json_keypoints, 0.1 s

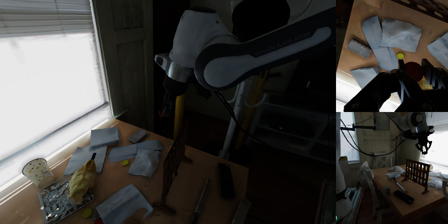R 647 232 321, 30 3 -95, -66 73 -18, 31. Camera 288 590 642, 59 -61 -53, -71 -70 3
{"arm": {"points": [611.0, 228.3, 435.3, 664.0, 213.5, 325.7, 630.1, 250.8, 316.2]}}

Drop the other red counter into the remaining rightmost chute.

{"arm": {"points": [557.6, 173.6, 423.5, 608.5, 180.8, 314.6, 598.0, 197.8, 312.7]}}
